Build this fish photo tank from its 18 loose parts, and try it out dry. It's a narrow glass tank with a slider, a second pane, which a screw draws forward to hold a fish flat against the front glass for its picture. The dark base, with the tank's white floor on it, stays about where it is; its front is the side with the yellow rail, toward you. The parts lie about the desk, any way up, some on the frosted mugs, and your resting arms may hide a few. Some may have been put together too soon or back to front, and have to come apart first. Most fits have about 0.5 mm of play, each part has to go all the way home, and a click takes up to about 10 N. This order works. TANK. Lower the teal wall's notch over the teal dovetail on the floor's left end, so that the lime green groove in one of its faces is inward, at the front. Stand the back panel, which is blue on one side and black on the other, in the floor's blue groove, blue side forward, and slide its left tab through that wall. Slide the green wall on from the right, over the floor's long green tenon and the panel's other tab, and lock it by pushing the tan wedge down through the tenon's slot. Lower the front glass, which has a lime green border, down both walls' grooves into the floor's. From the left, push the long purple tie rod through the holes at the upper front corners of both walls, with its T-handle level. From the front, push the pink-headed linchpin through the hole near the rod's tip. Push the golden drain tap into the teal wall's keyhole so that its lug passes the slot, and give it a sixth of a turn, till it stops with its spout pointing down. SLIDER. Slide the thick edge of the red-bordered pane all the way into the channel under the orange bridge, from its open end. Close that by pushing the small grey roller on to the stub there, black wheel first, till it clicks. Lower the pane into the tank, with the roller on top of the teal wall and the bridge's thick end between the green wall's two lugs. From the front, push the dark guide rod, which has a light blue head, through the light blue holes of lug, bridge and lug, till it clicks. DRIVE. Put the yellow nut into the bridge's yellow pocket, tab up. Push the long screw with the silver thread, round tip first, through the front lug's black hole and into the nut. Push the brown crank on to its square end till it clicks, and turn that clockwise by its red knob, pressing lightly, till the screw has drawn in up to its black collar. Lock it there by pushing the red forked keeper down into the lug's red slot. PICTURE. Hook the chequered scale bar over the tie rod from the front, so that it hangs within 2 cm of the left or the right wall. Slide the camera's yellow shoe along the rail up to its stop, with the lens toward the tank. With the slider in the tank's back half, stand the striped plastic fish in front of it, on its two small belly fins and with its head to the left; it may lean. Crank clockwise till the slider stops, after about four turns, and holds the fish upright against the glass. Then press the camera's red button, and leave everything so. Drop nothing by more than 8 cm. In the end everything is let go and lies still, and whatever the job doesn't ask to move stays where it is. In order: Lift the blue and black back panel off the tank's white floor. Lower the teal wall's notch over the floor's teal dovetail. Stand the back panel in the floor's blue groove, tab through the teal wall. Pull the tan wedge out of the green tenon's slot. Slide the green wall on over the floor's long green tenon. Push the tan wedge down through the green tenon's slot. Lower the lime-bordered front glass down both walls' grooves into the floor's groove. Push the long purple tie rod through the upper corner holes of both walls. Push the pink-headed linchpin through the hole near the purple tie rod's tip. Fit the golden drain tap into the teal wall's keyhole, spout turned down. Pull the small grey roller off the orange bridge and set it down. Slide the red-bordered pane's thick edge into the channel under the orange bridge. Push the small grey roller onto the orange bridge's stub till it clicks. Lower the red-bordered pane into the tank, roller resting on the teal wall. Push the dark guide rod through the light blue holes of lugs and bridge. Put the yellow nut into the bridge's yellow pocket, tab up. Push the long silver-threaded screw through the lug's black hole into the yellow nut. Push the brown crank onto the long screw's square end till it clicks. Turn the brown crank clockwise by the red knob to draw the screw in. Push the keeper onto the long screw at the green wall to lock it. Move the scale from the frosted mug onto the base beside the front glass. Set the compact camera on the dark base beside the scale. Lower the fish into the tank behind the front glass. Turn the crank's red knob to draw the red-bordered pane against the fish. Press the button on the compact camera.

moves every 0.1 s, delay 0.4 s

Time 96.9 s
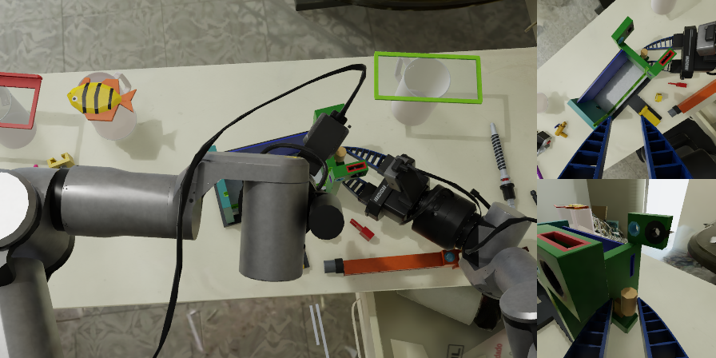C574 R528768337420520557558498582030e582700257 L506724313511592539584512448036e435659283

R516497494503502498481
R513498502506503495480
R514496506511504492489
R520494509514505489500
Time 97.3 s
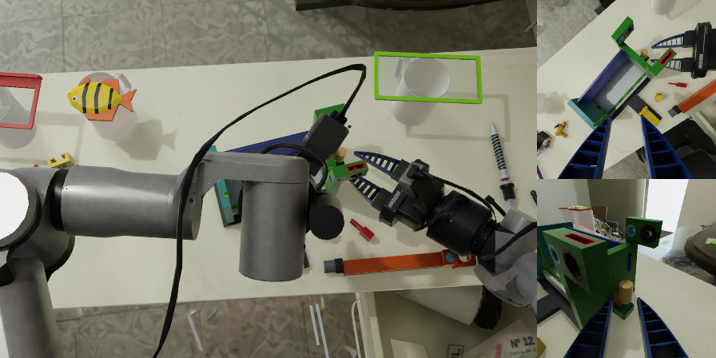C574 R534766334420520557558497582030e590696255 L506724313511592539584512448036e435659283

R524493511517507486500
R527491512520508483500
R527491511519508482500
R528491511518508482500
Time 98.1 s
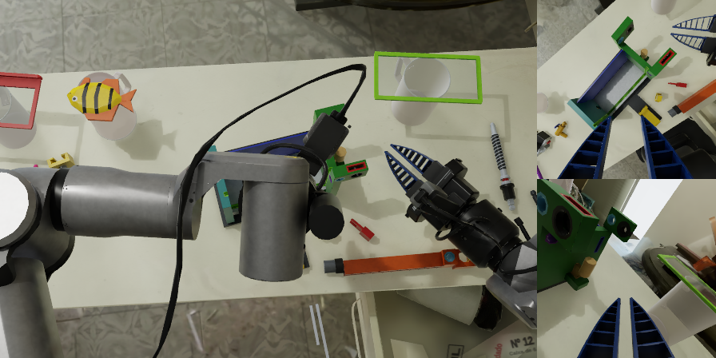C574 R551761340438520576556443560011e604693246 L506724313511592539584512448036e435659283

R524488509517510481500
R525488508516511481500
R522489507514510483500
R519490506512509485500
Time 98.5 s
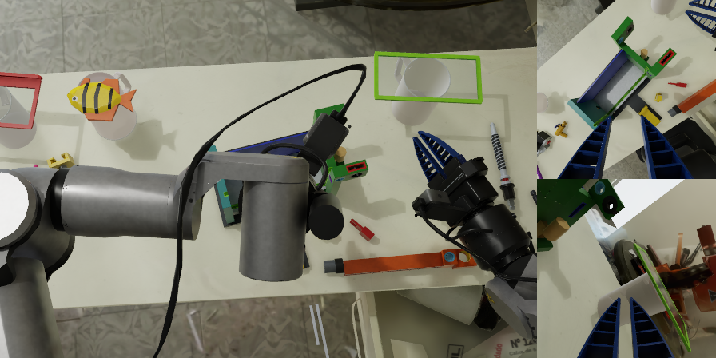C574 R563757344454515588539415535011e606696238 L506724313511592539584512448036e435659283

R516492505509508488500
R513493503507507491500e491511491
R508495502505505493500e493508493
R507499501503504496500
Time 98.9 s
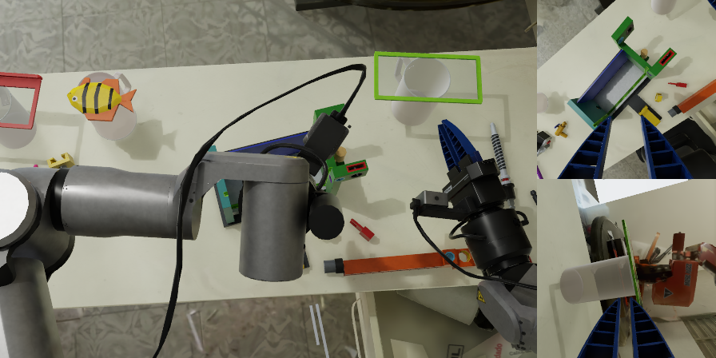C574 R572751347470506595514401510011e604701232 L506724313511592539584512448036e435659283

R503500500
hold
hold
hold
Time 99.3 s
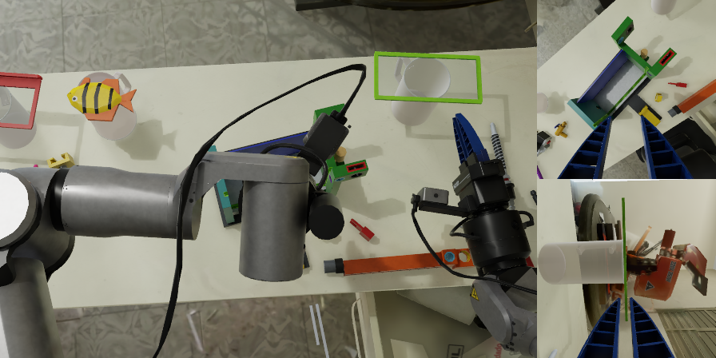C574 R577748349478500598500400500011e601704230 L506724313511592539584512448036e435659283

R497500506
R495500513499499501500
R493499519
R494499521
R494500516
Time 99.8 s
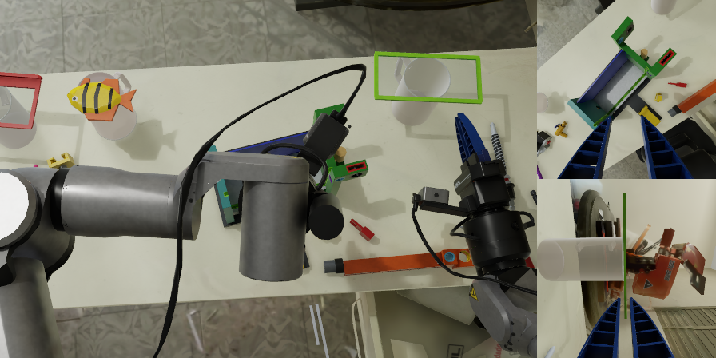C574 R578749349479500598499400500011e600704230 L506724313511592539584512448036e435659283

R495499511
R497500506
R498500504
R498501501500500500488
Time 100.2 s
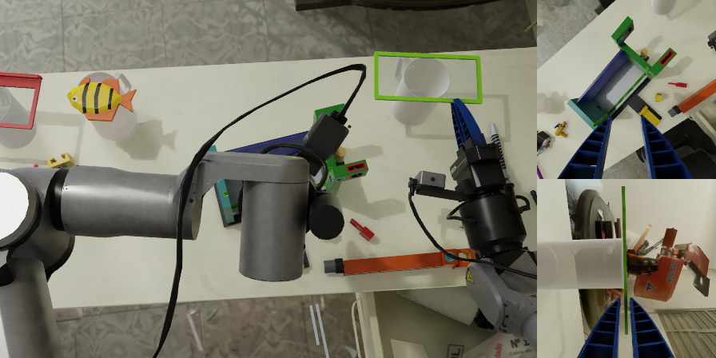C574 R576748356479500598500400500011e597704236 L506724313511592539584512448036e435659283

R498500500500500500488
hold
hold
hold
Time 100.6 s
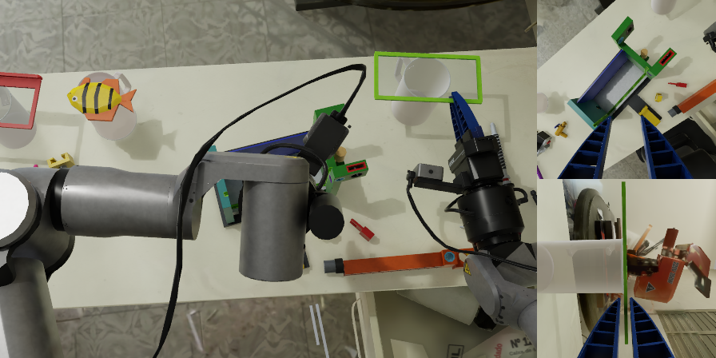C574 R576749358479501598500400500011e596704238 L506724313511592539584512448036e435659283

R500492500
R500485500
R501479501
R501479501
R501486500
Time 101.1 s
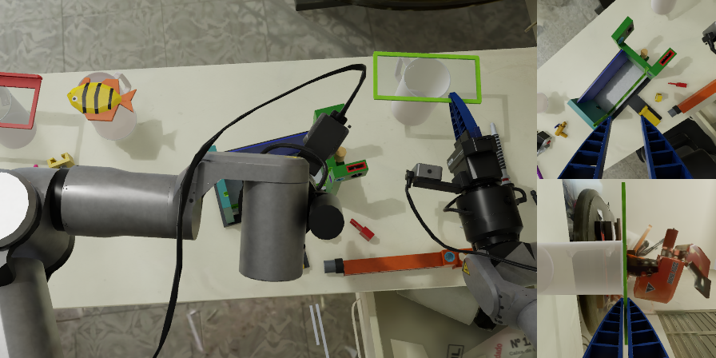C574 R575748359479501598500400501004e596704238 L506724313511592539584512448036e435659283

R502494500
R502499500
R502499501
R501498501
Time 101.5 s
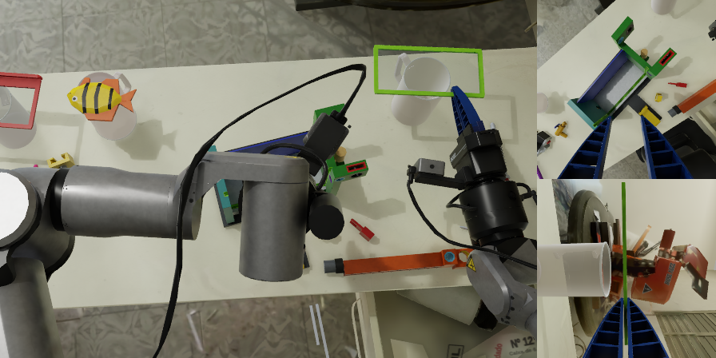C574 R575742359478501598500400501004e600703235 L506724313511592539584512448036e435659283

R501498501
hold
hold
hold
